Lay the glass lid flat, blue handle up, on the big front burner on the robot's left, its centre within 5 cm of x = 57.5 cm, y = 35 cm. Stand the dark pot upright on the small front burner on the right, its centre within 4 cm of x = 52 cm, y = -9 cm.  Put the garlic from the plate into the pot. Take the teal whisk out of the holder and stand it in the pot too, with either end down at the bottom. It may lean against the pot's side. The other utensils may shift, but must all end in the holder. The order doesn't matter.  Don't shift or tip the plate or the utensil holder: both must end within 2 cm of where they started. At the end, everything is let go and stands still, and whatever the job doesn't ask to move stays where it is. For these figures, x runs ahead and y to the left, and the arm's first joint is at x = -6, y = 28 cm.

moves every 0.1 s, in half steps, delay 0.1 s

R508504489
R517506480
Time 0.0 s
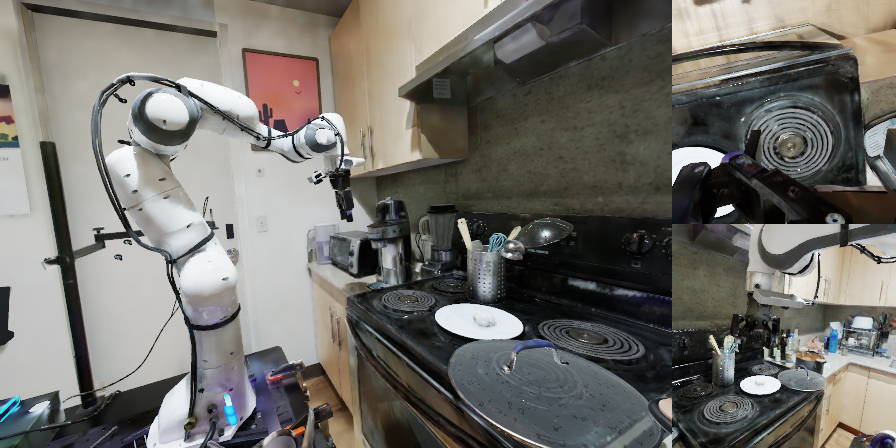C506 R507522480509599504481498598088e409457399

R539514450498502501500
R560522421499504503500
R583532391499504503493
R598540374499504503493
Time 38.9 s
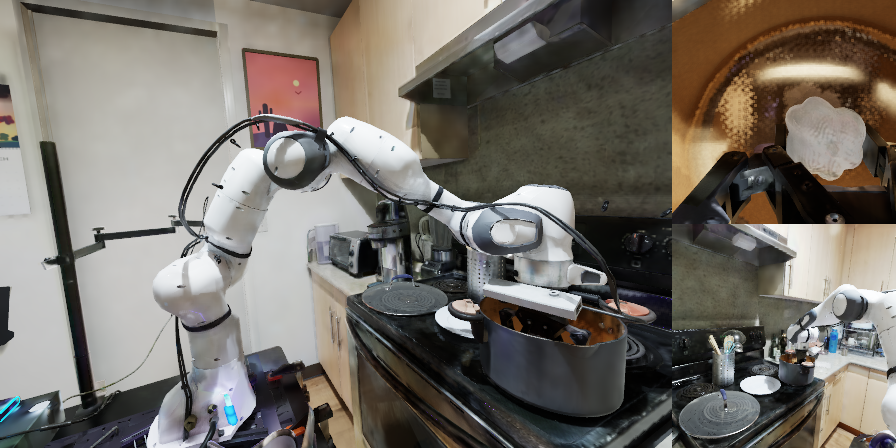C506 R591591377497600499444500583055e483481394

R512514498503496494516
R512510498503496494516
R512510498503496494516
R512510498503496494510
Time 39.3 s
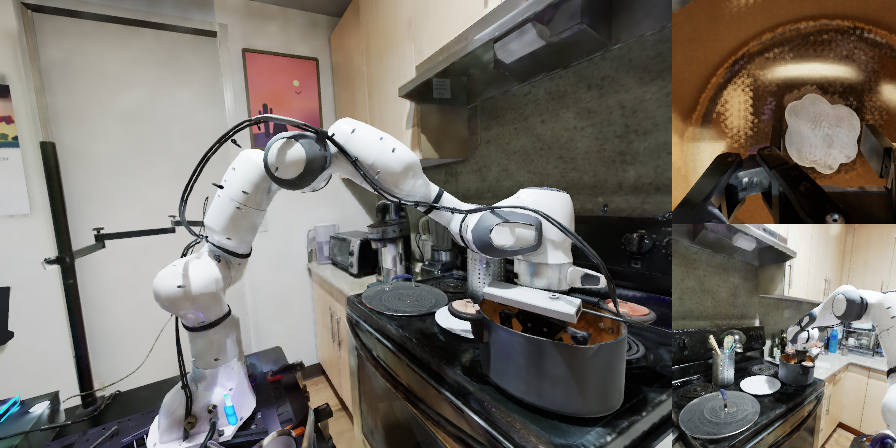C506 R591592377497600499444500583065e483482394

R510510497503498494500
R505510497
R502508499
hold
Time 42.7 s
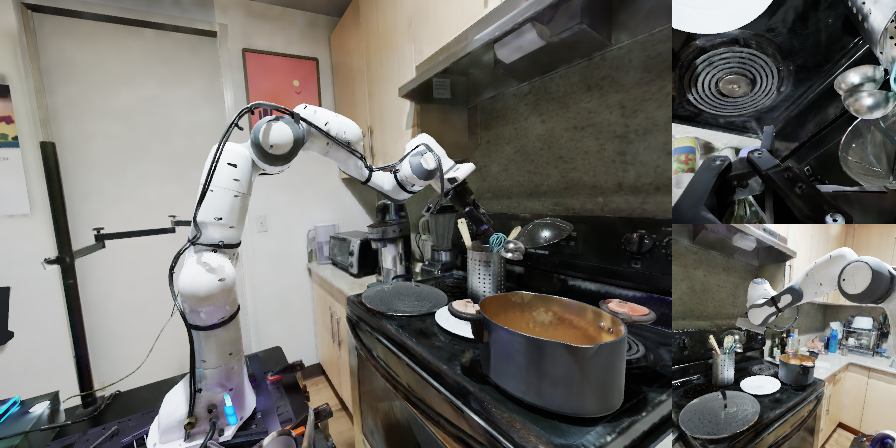C506 R613532457558581490547477585071e466470419

R566498646495512498500
R558502614495512498500
R550502582496510497500
R538500543496510497500
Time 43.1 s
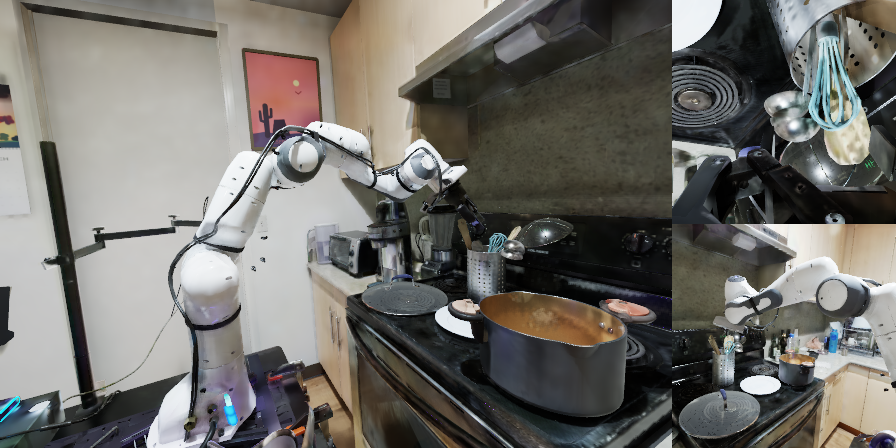C506 R619532477558581489547477585071e474478428

R526496516497510499500
R516494501497510499500
R507494496498510501500
R504496495498510501500
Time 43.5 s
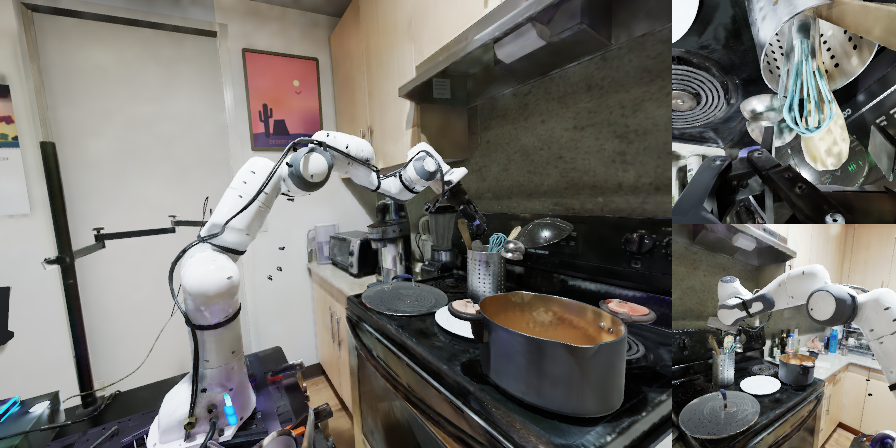C506 R622532479559580489547477585071e477483431

R502498495498510501500
R503500496498508501500
hold
hold
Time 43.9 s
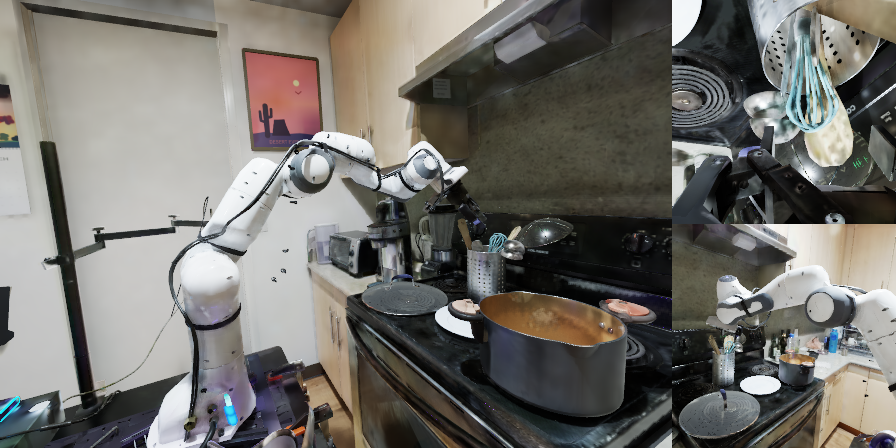C506 R622532479558580486551478583071e478484432

hold
hold
hold
hold
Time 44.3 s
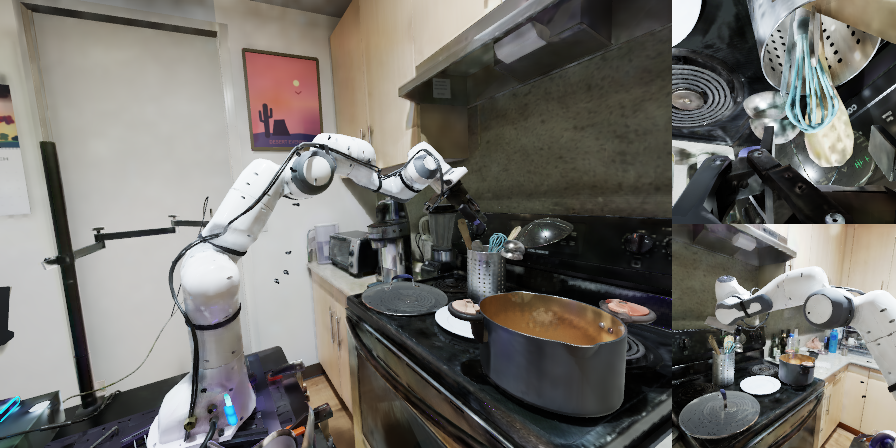C506 R623532479558580485551478583071e479485432

hold
R507510496498496501500
R516522496
R532546492497494504500
R548564493497492504500
R555572493496492502500
R559570496498492501500
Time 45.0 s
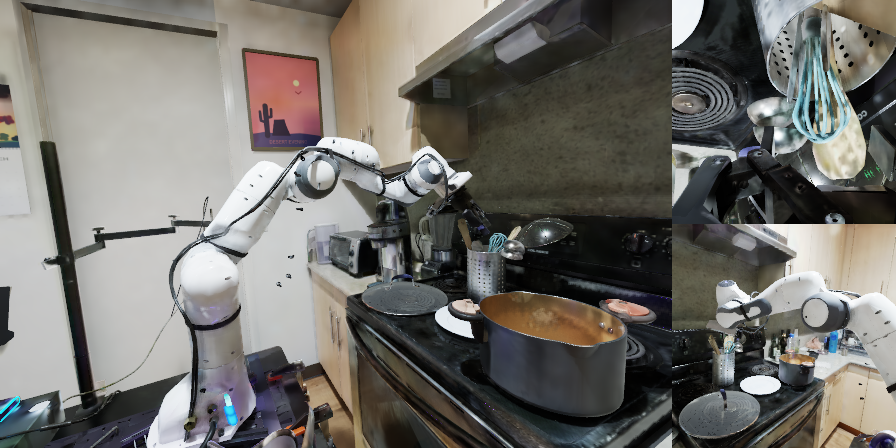C506 R626540476556581484552481583071e482489432

R551554503502492499500
R543536509504492498500
R529516512504490498500
R519504515504490498500
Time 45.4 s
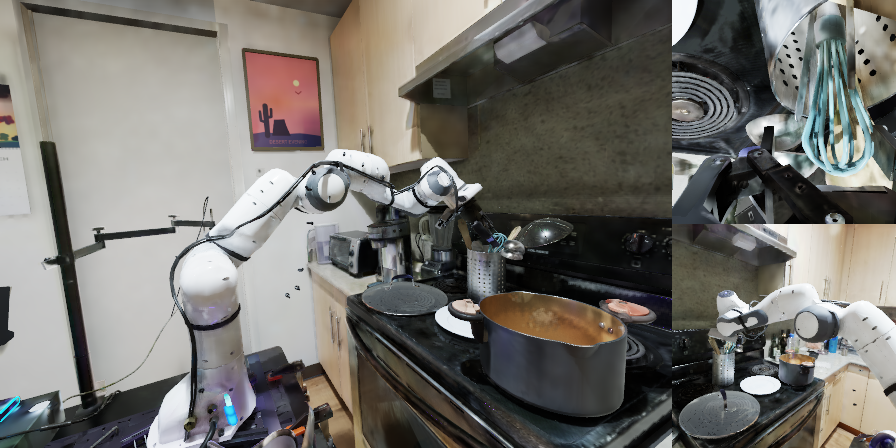C506 R631547474556581482553482583071e487495433

R513498516504490498460
R508496516504490498460
R507498514502490499460
R507500514503490501460
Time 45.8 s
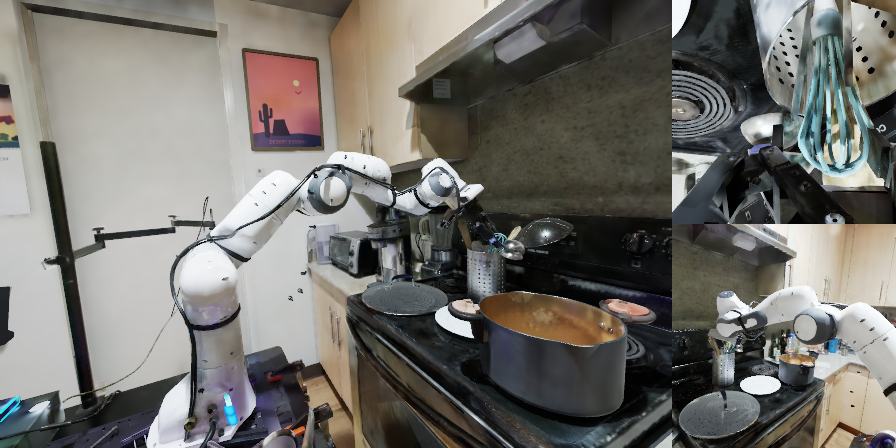C506 R633547475557581483552481584049e488497433

R506502511503494501460
R505502506502496499461
R504502503502498499471
R503502501500500500475
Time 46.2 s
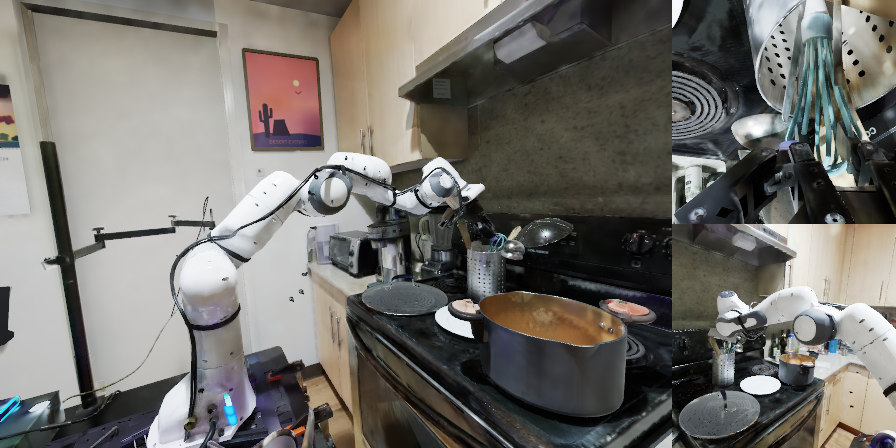C506 R633547476557581486549480585026e488497433

R500502500500500500475
R500502500500500500475
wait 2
R502490495
R504480491499498498490
R510460484501494497490
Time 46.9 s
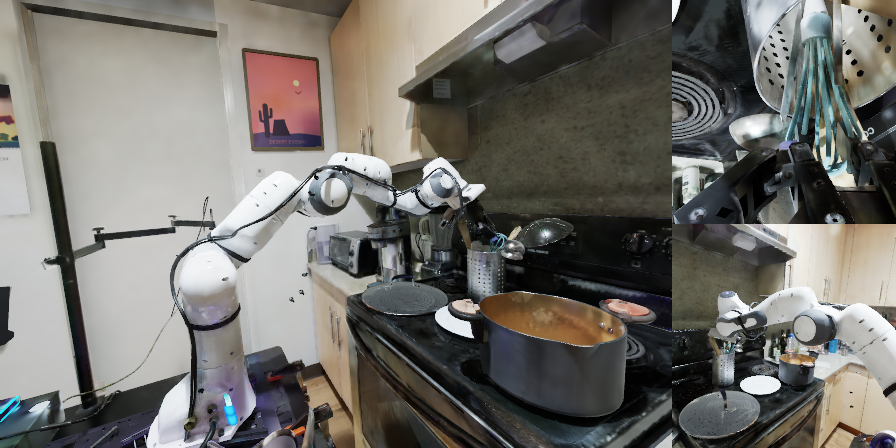C506 R634547476557581487549480585026e488497433

R513442477503492496490
R520414465504478491490
R522392459509466486490
R521370450511454483490
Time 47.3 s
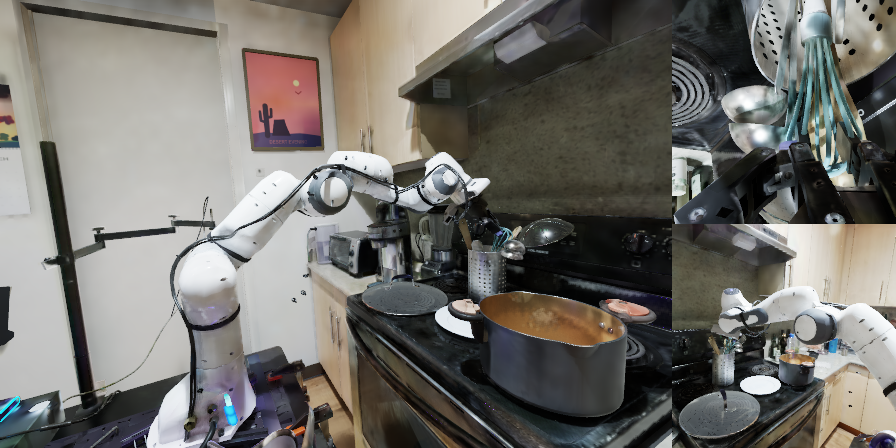C506 R638538474562578494540475588026e488496429

R514360445511446483490
R507356444511442483490
R503356449510438481490
R502366456509440482490
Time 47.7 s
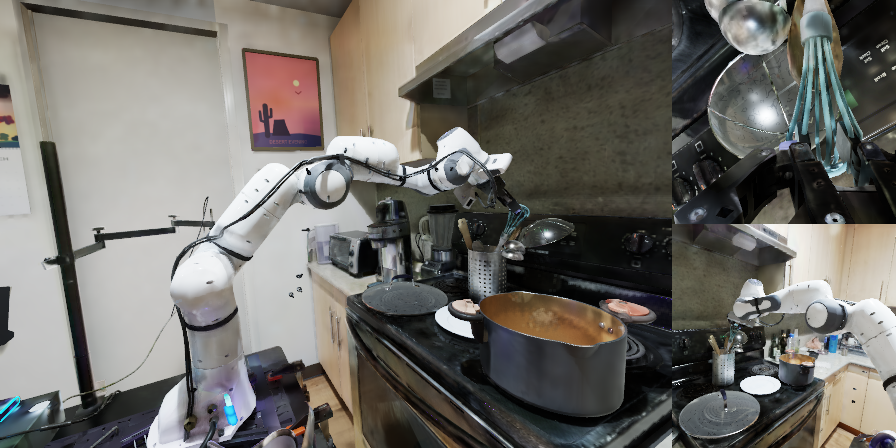C506 R645518465568571518512465593026e489491418

R501372463508442480490
R501398481508454485490
R497424495503464489490
R496456509502476495490
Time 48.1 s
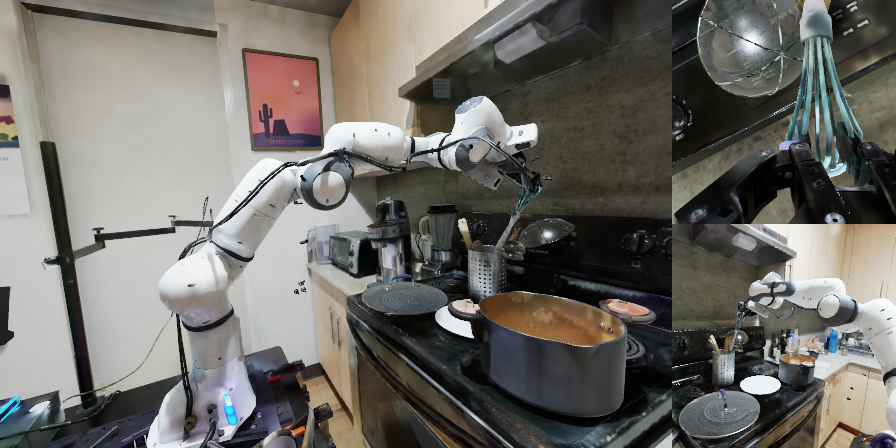C506 R646501457568563537486461591026e489489410

R494478519502486499490
R492492520501492502490
R491494518499494503490
R490492515499494503490
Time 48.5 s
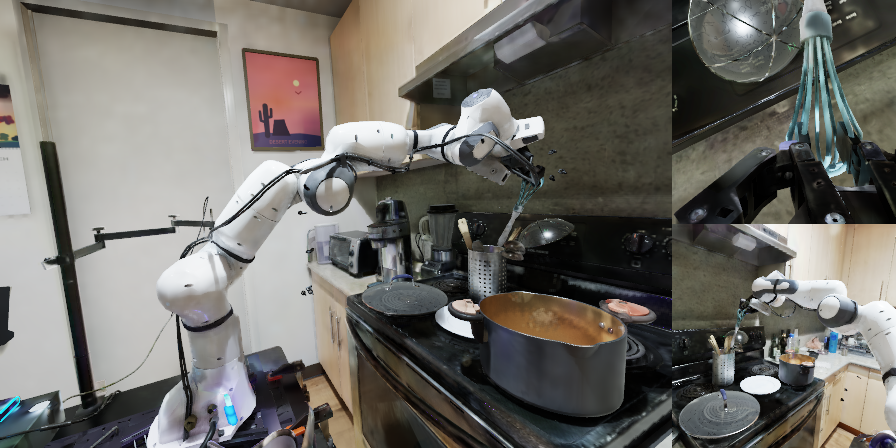C506 R647500458568561541482460590026e491491409

R489490513499494503490
R489492510
R493496504
R496500500
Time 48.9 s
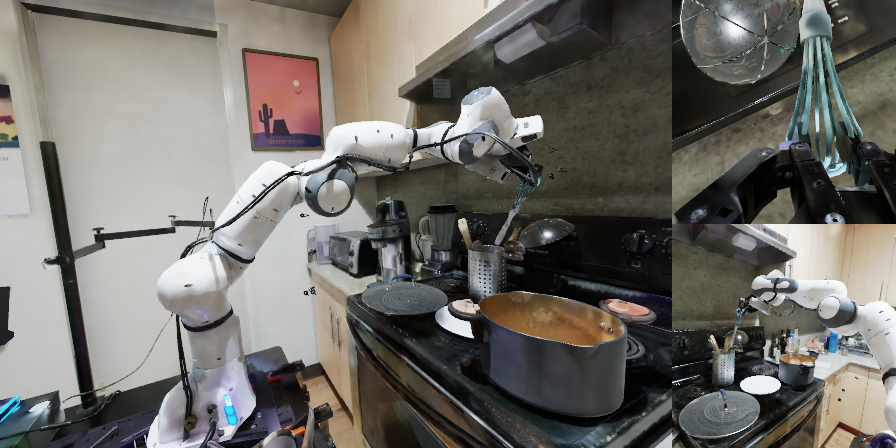C506 R646498460566562542480460589026e491491409

hold
hold
hold
R491498487499506503490
R483496477498510505490
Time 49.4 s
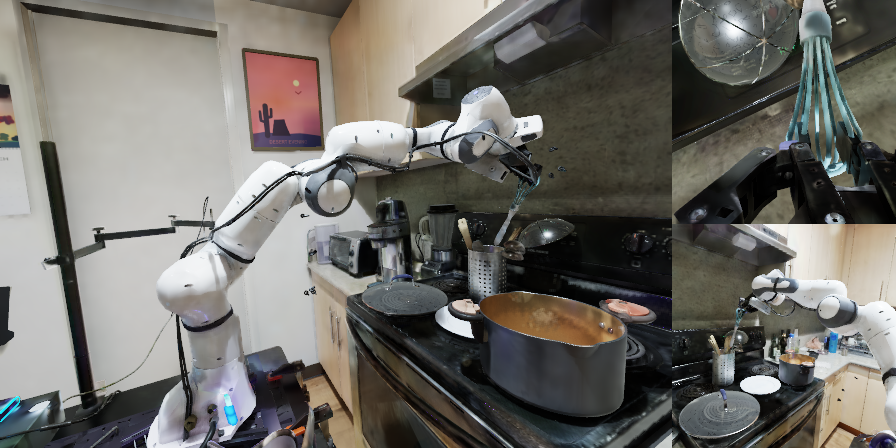C506 R646498459566562542480460590026e490491408

R460492449498524510490
R438486422498536517490
R421486392497542520490
R410488371494544519490
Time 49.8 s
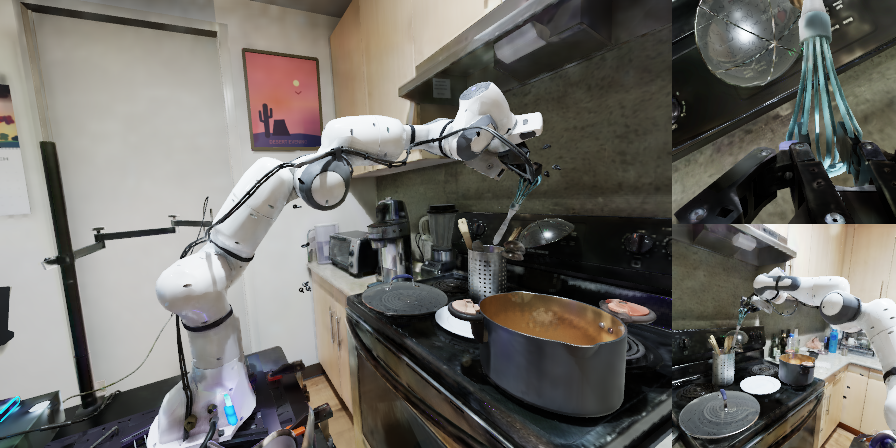C506 R643496453566565537490459590026e486485407

R410502364493552522490
R415514364495558525490
R415528355494562528490
R416534345495564530490
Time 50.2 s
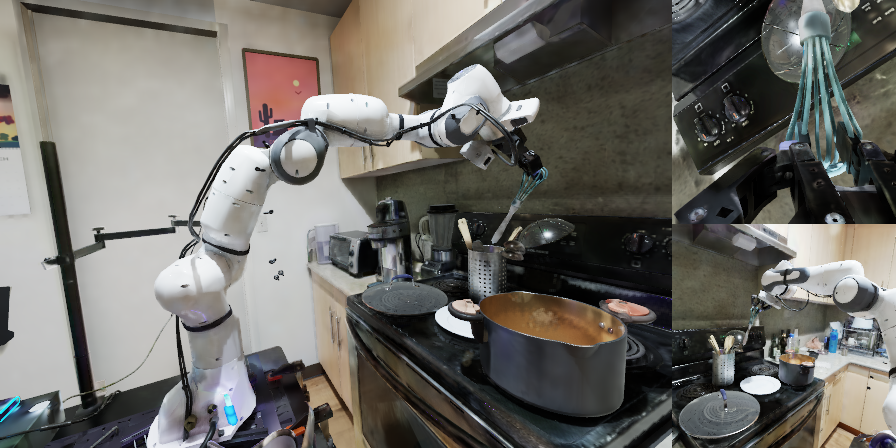C506 R634496435565573521515461591026e476475404

R416536332496566527490
R415534326496566527490
R413532326498566526490
R414530328498566526490
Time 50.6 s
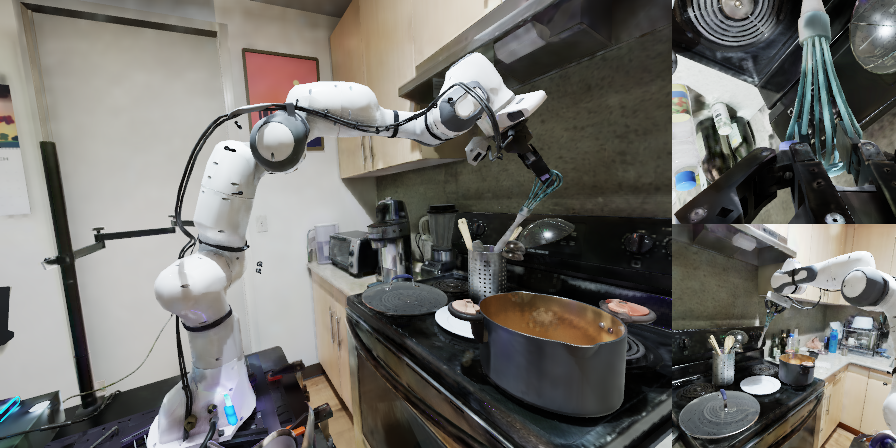C506 R625501410557582501546467583026e470470401

R415528330497564524490
R418528331497564524490
R420528332496564522490
R423528333496566522490
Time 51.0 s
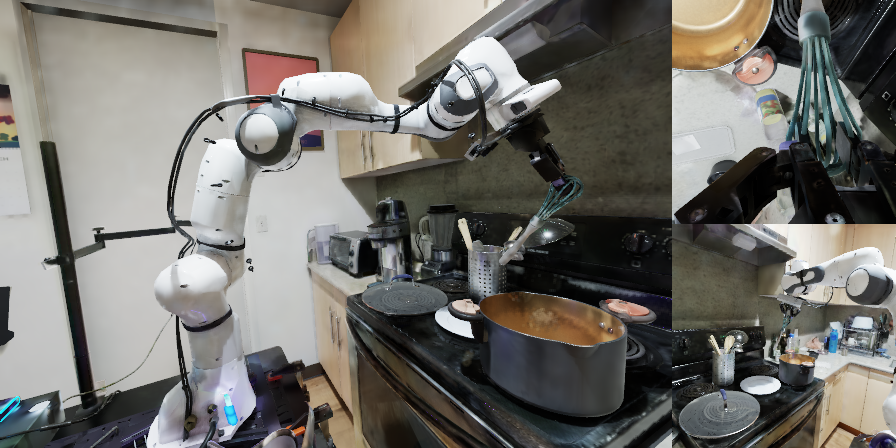C506 R614507385543589485572477566026e467468399

R435536351496566522490
R448542371496564522490
R468566400501550520490
R483590421506536515490
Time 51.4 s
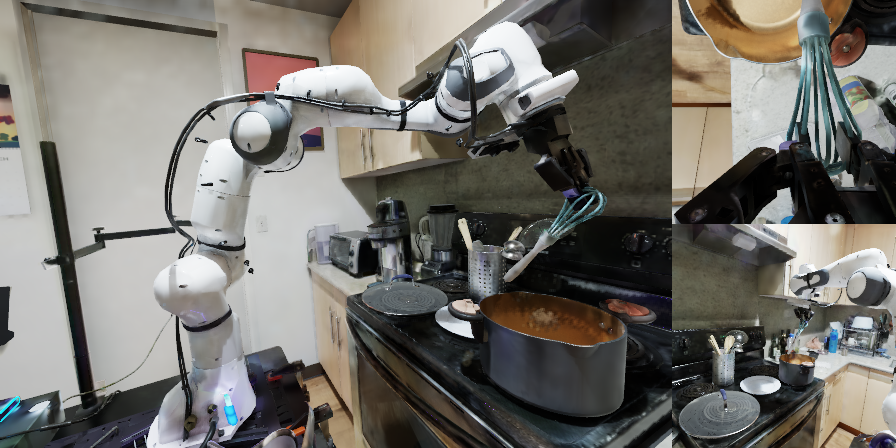C506 R604512367526593476588487546026e468469397

R495614444508526511490
R499626464513522511490
R501634484515520510490
R503634494515518508490
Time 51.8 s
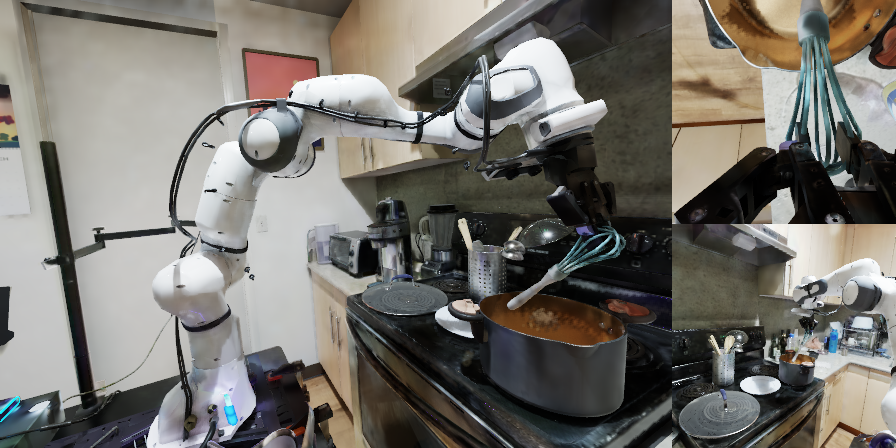C506 R602532358513597478594495535026e474474394

R505630497514518506490
R507626496514516506490
R507600496511514503490
R509576495509514500490
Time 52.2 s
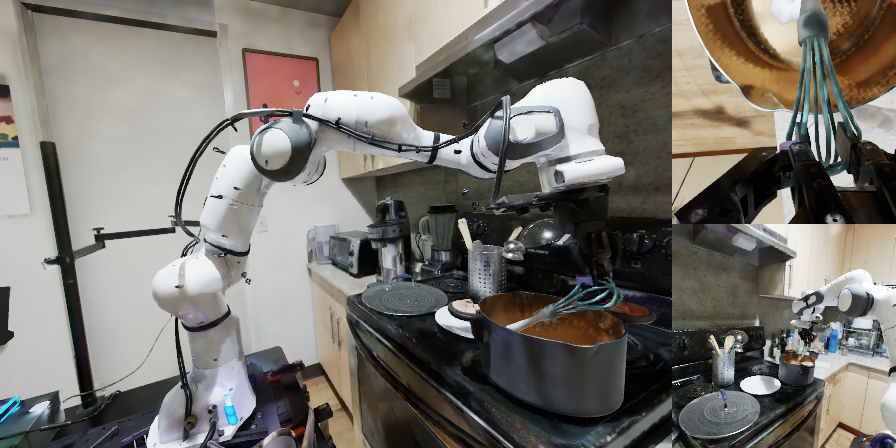C506 R601551358505599485595500531026e479478392

R509550495504512495490
R507534496502510495490
R505518497501510493490
R505510497501510493490
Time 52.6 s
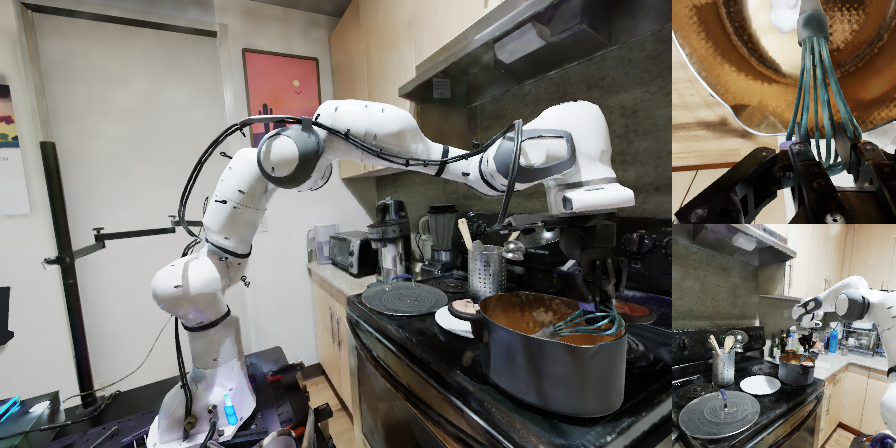C506 R602558358503599486595501530026e482481391

R505504497501508493490
R505502497501508493490
R504502495501508493490
R504502495499508494490
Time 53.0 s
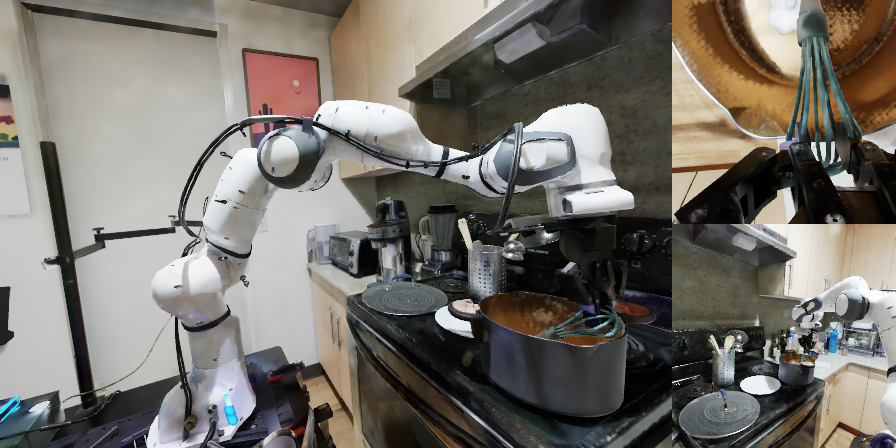C506 R602559358504599487596500529026e482481391

R500500496500508496490
R496498497499506498490
R496496500
R496494502
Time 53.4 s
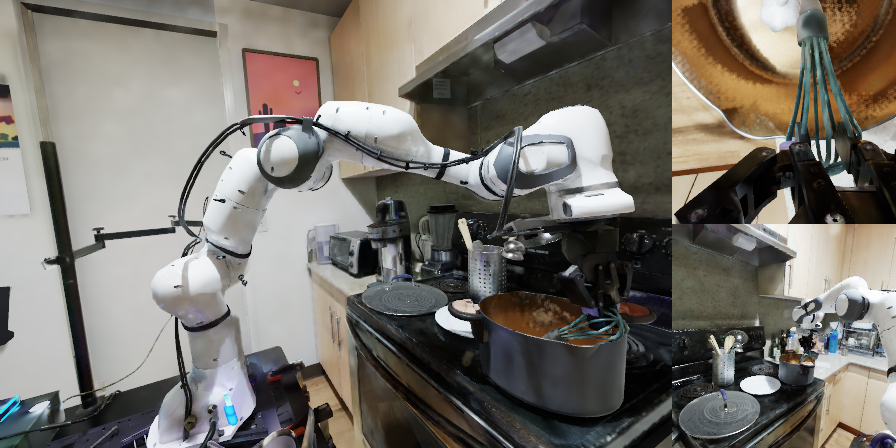C506 R603559357505599487597498526026e482481391

R496494505
R496496505
R497498504
hold
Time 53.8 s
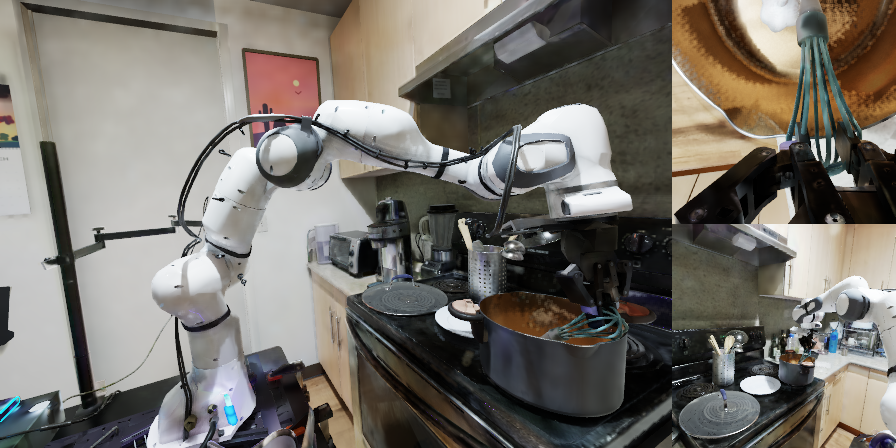C506 R602559358506599486597498526026e481480391

hold
hold
hold
hold
R500500500500500500540
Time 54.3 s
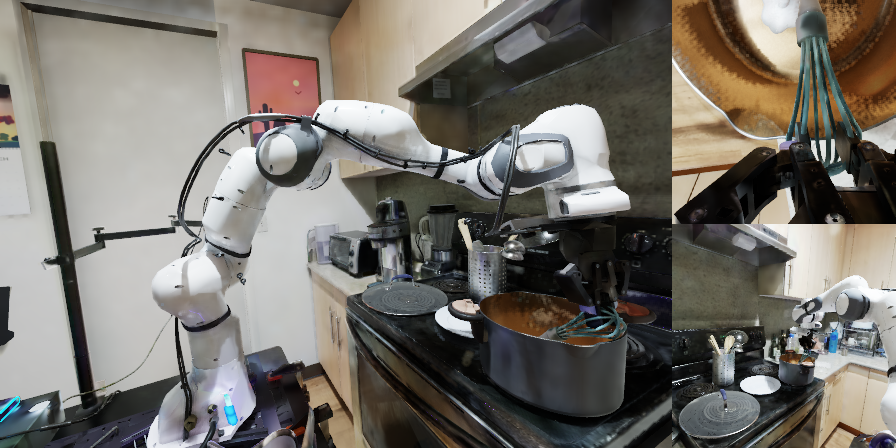C506 R602559358505599486597498526025e481480392

R500500500500500500540
R500500500500500500540
R500500500500500500533
R500500500500500500524
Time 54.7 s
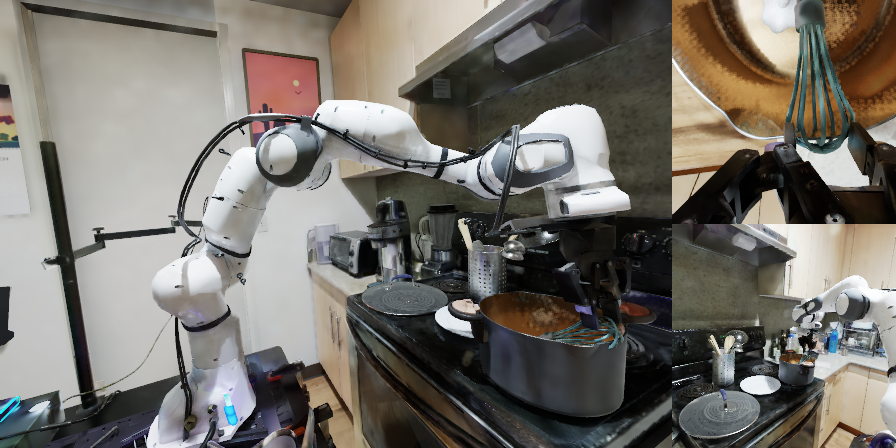C506 R602559358505599486597498526052e481480392

R500500500500500500515
R501490502500500500506
R499480503
R495452507
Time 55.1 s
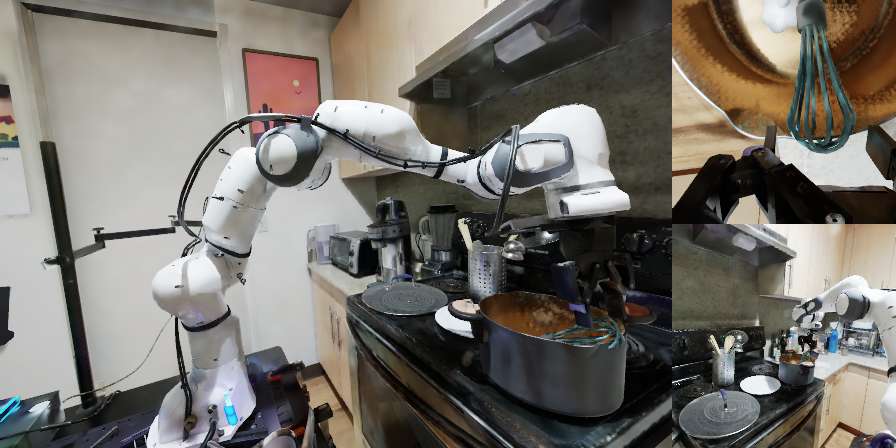C506 R602558358506599486597498526067e481480392

R492426511
R477400517
R466384522
R456388523
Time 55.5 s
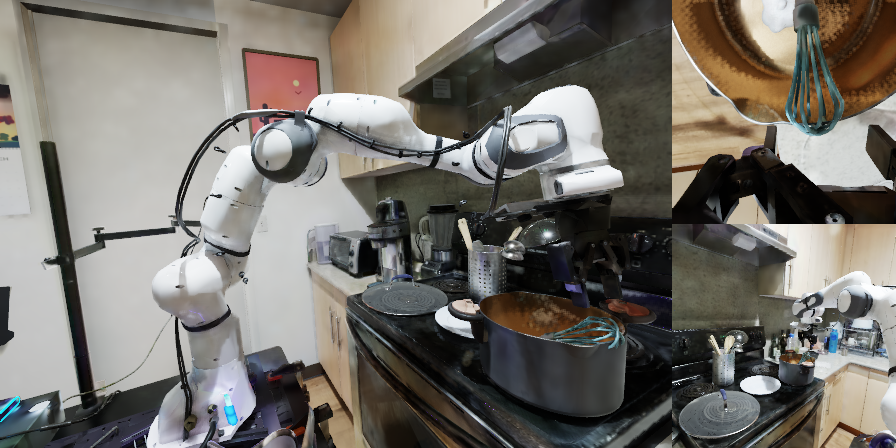C506 R601546360507599486597497526067e477477393

R451398523
R457428518
R464452512
R476480506
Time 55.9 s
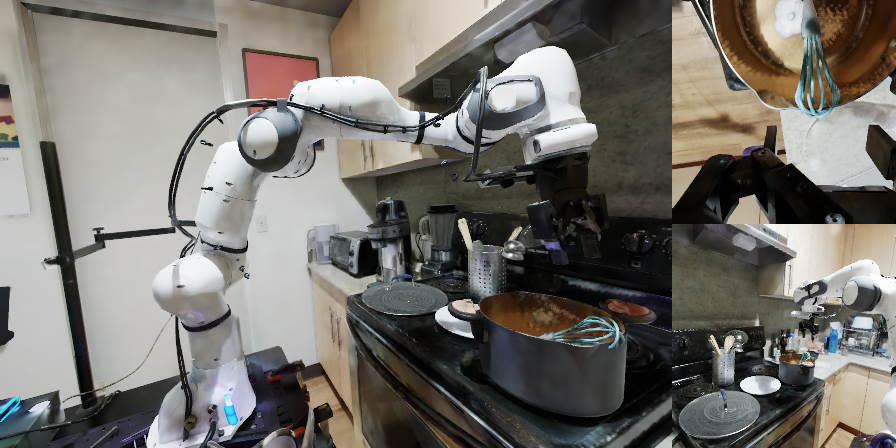C506 R596532363508599486596496526067e472472394

R483498502
R488506499
R489506501
R491504500
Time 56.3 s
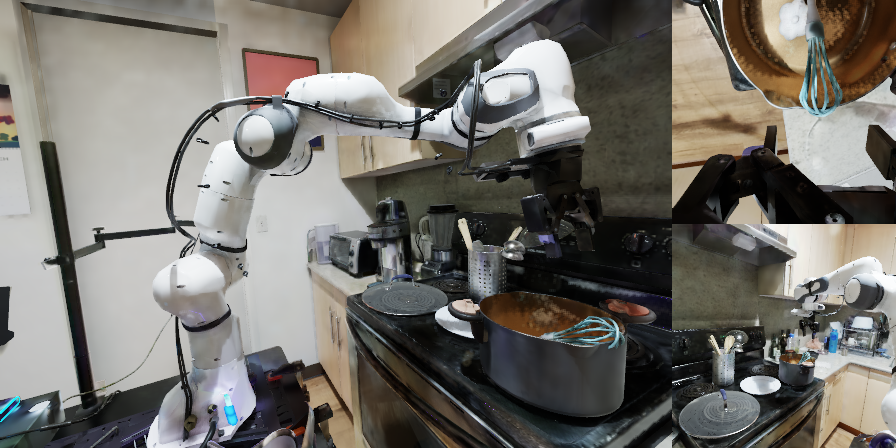C506 R594531363507599486596497526067e471471394

R491502500
R493500499
R496500500
hold
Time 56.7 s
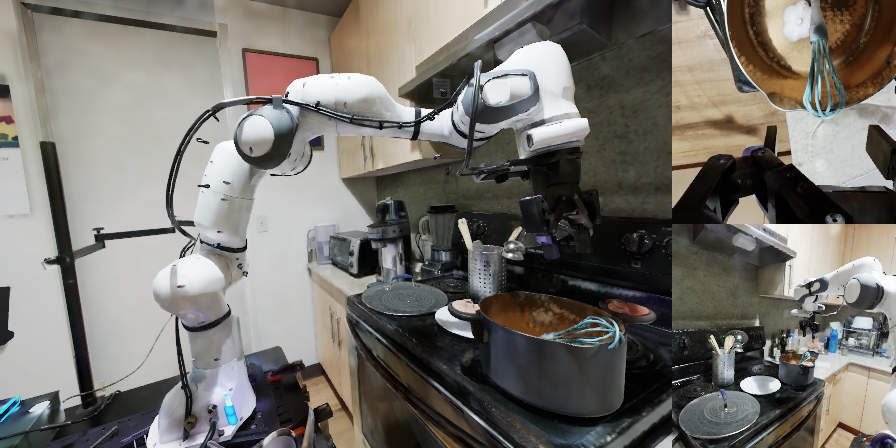C506 R593532364506599487597498526067e471471394

hold
hold
hold
hold
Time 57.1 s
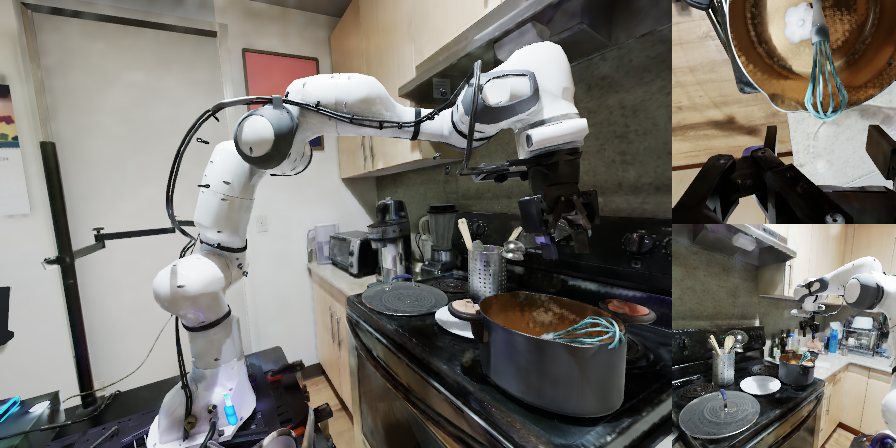C506 R593532364505599487597498526067e471471394

hold
hold
hold
hold
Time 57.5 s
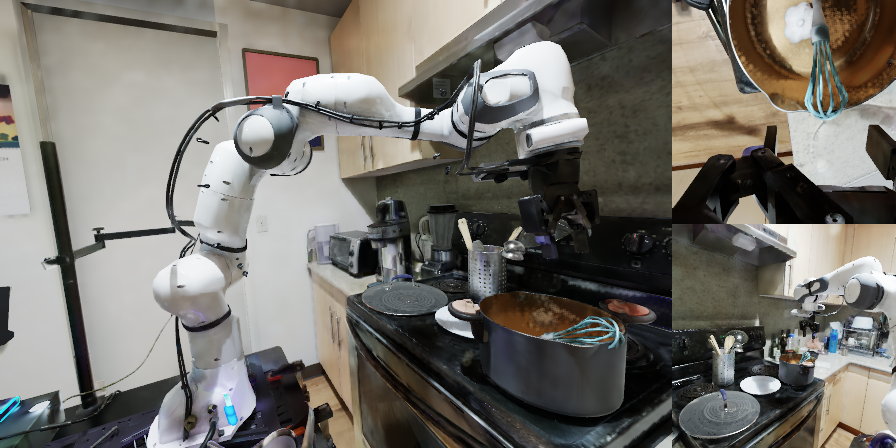C506 R593532364505599487597498526067e471471394

hold
hold
hold
hold
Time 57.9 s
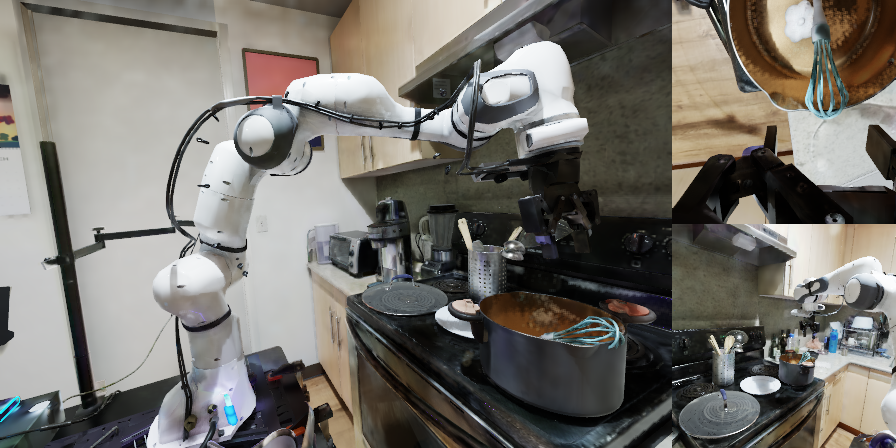C506 R593532364505599486597498526067e471471394

done
